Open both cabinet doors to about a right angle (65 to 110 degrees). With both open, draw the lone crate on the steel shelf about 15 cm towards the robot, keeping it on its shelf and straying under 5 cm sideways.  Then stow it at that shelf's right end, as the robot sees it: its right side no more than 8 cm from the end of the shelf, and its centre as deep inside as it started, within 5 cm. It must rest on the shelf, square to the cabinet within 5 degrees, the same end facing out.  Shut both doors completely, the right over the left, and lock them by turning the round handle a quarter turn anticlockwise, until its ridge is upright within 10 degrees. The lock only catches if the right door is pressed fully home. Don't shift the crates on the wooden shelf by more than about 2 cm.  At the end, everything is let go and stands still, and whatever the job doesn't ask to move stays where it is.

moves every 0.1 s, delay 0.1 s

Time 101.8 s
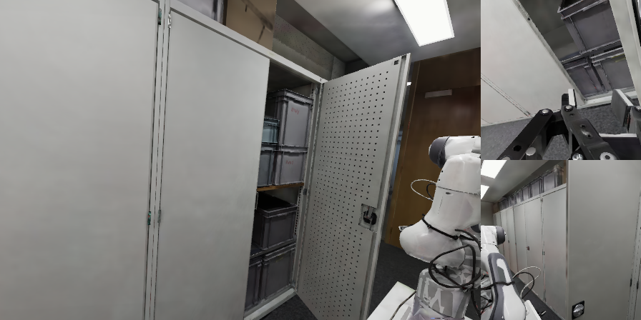C505 R718593482424535554564550558044e692489402

R538509516474508519500
R538508516474509519500
R537508516474508520500
R536507516474508520500
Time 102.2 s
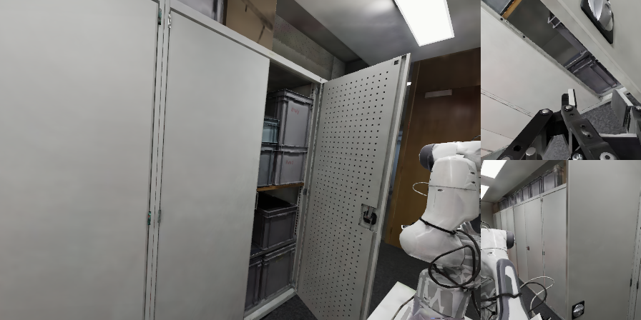C505 R727595487423533555559570540044e697493415

R528506522476505522500
R521505527478503523500
R510505536480500525500
R503506541481497526500
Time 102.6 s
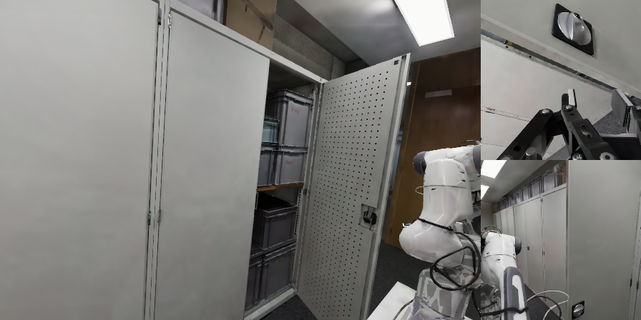C505 R733595494422527556545586522044e702499425

R499506542482495526500
R499506538484495524500
R501505532486495521500
R504504519489496515500
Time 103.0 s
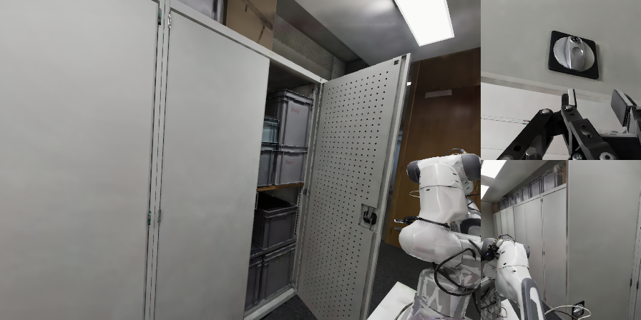C505 R731596506416514553524596512044e707507436

R505501515490496512500
R505499513491496511500
R504497513491496511500
R503498512491496510500
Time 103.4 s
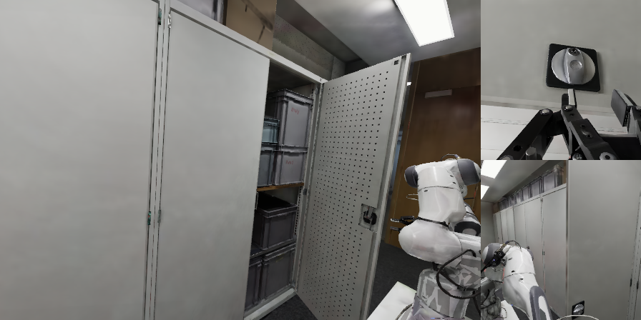C505 R730597512415508551514599508044e709513440

R502499511492496510500
R502500509493497509500
R502500508493497508500
R503500508493497508500
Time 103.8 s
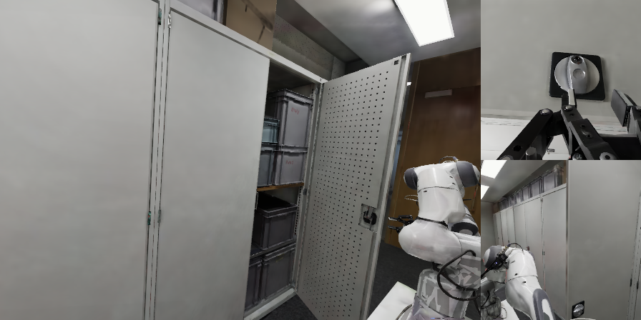C505 R730596515414504551508600505044e711515442

R503499507493496508500
R503499505493496507500
R504500503494496505500
R504500502495497504500
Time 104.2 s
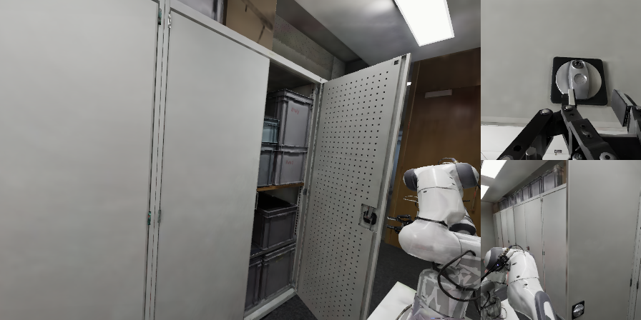C505 R729596517414501551504600504044e711516443

R504499501495497504500
R504499500495497504500
R504499500495497504500
R503500500495497503500
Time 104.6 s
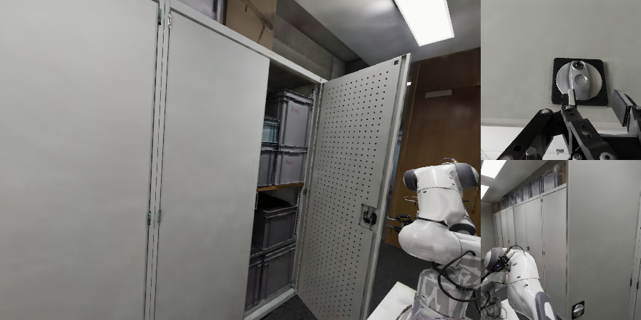C505 R730596517413501550502600502044e712517443

R502502500497497502500
R500502500498498501500
hold
hold
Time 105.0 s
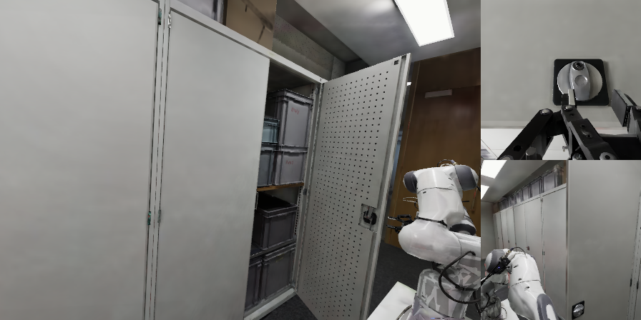C505 R731596517412500548500600499044e713519444

R499499498
R500499498
R500499498
R499499498
R499499498
R499499498
R499498499
R499498499
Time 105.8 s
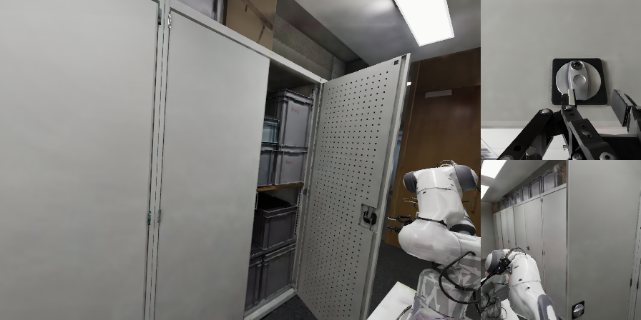C505 R731597517412500548500600499044e713519444

R499498499
R499498499
hold
hold
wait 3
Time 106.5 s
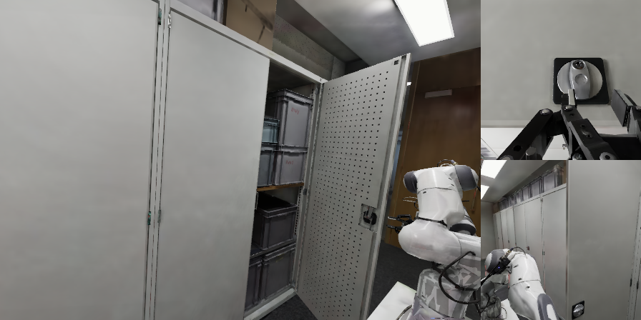C505 R730596517412500548500600499044e713519444

hold
R497501502
R495500504
R488499511
R481498518
R474498526
R469498531
R469497529
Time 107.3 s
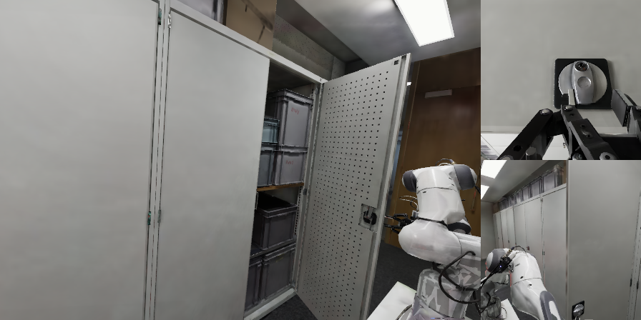C505 R726595520411500546500600500044e711518444

R471497525500503500500
R475498516499504500500
R478498509499504501500
R478499502499505501500
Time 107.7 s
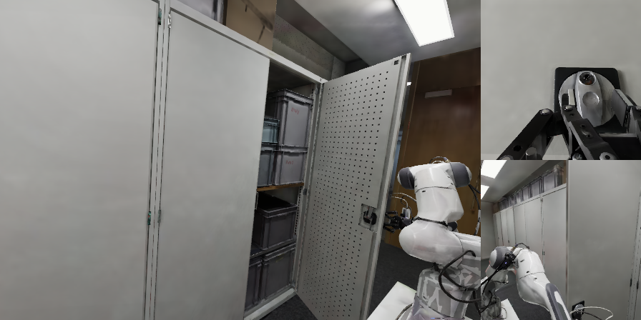C505 R716595525410500545501600500044e707515445

R476499499500505501500
R470500496500504500500
R463500494501503500500
R455500492
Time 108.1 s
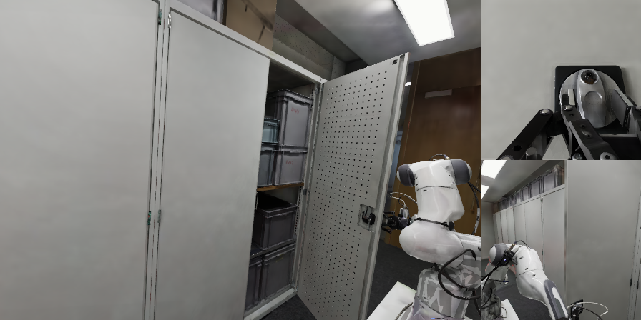C505 R711595523411500546500600499044e703512443

R450500491
R461500494
R460500495501503499500
R460500495501503498500
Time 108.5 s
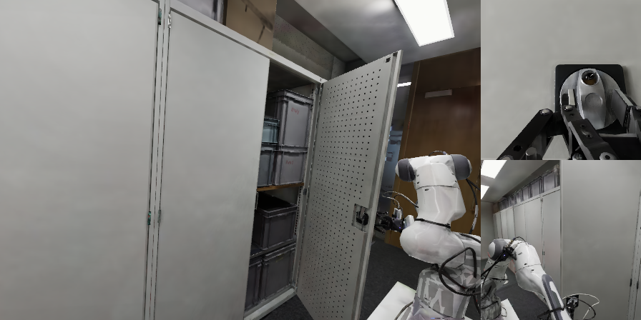C505 R698595520411499545499600499044e698507439

R463500496501504498500
R459500497501504499500
R457499498501504499500
R456500499501504499500
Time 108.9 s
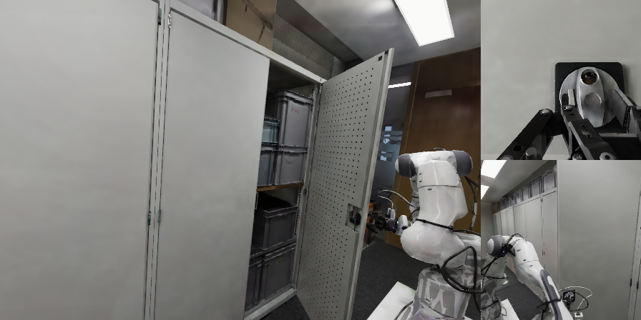C505 R686595517411499545499600499044e694502436

R454500500501504499500
R453500500501504499500
R452500501501504499500
R451500502500504498500
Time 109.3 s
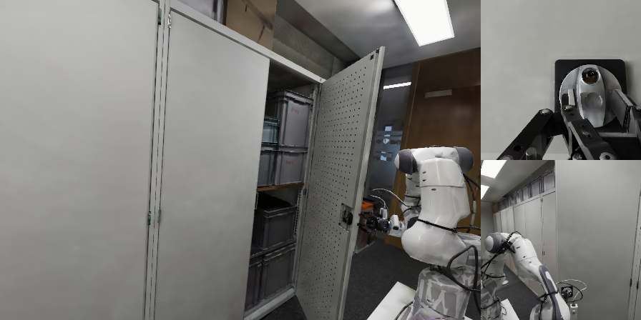C505 R673595516411499545499600499044e689499431

R451500503500504498500
R453499504501504498500
R453499505501504499500
R454500507501505499500
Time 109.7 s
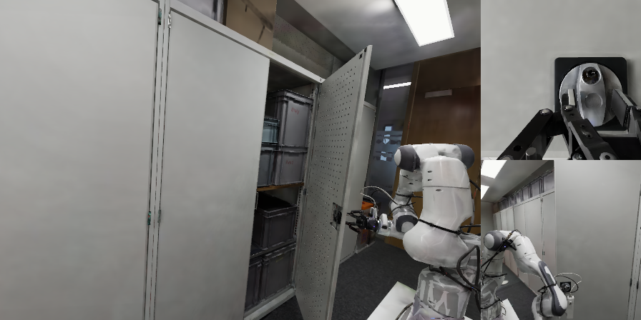C505 R658595515411500546499600499044e684496427

R456501508501505499500
R455502509500505499500
R455502510500506498500
R456502511500506498500
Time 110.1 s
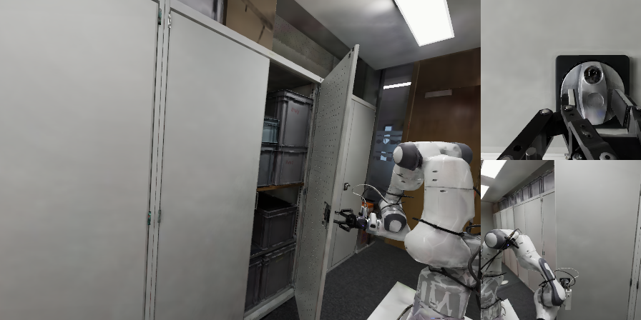C505 R643594516412499547499600499044e680494425

R455501513501506498500
R455501514501505499500
R456502515500505499500
R456503517500505499491
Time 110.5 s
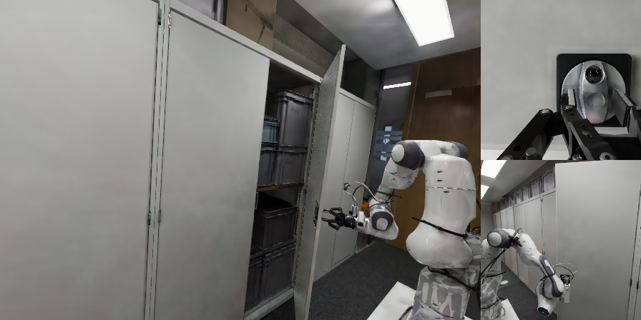C505 R629594519413499550499600500044e675493423

R456503519500505498491
R457503521500505498494
R457502525500505498478
R457503527500505498478
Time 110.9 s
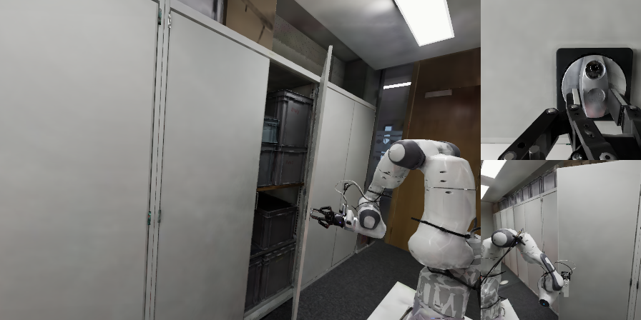C505 R615594522415499552499600499035e671493423

R456504529501505499478
R454501532502504500471
R452501534502504500471
R452501536501503500471
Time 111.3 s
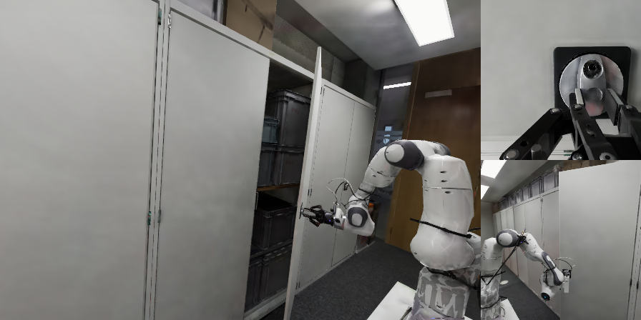C505 R604595526417501555500600499029e666494425

R452501538501504500490
R452501540501504500490
R455501539501504500490
R456501541501505500490
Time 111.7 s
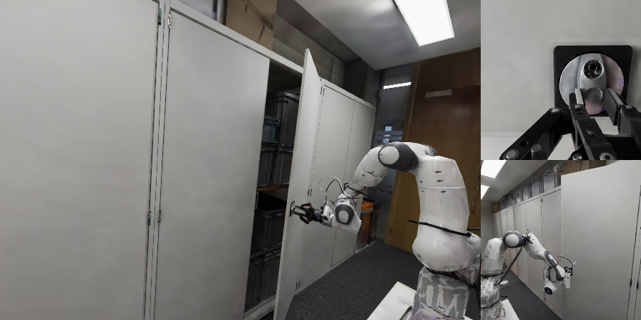C505 R591595533418501557501600499029e661497428

R456501543501505501490
R462501539501505501490
R462501542501506501490
R461501544501506501490
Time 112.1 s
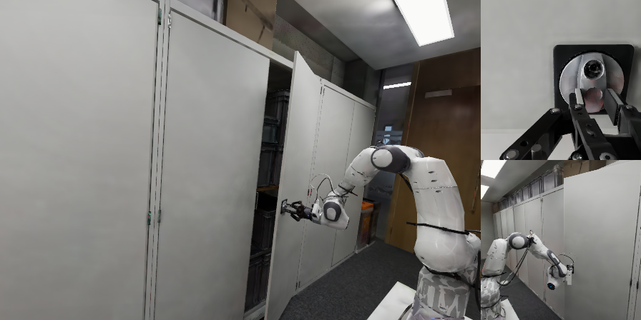C505 R580595540419501559501600499029e656500433

R470501538501506500490
R469501540501506500490
R469501542501506501490
R468501544501507501490
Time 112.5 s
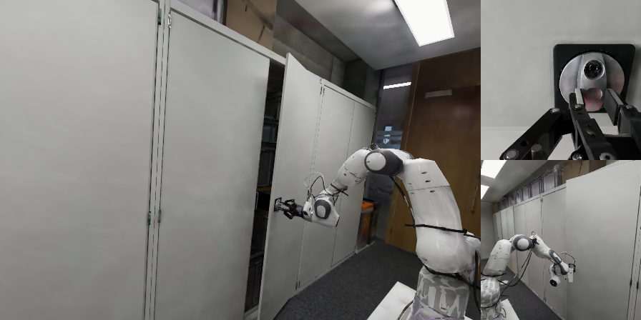C505 R571595547421501561501600499029e652504436

R467501547501507501490
R468501547501507501490
R471501545501506501490
R479501538501506501490e491524521
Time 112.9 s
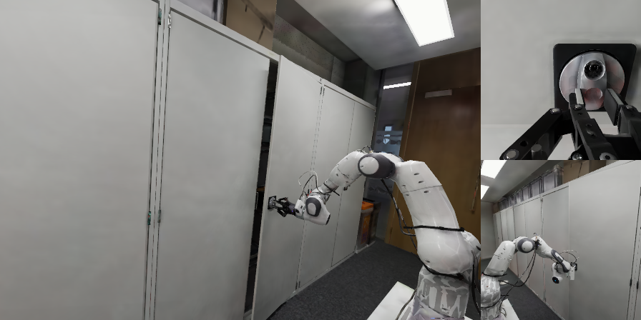C505 R562595555423501563501600499029e647509440

R483501535501505501490e494522520
R487501531500505501490
R489501529500505501490
R492501526500505501490
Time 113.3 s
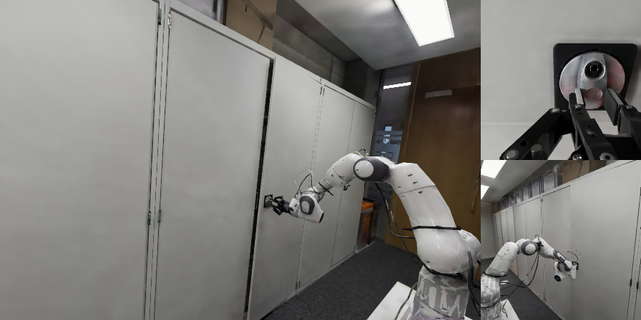C505 R557595561424501565501600500029e645513444

R494502525500505501490
R494502524500505501490
R495502524500505501490
R495501524500505501490e500516515
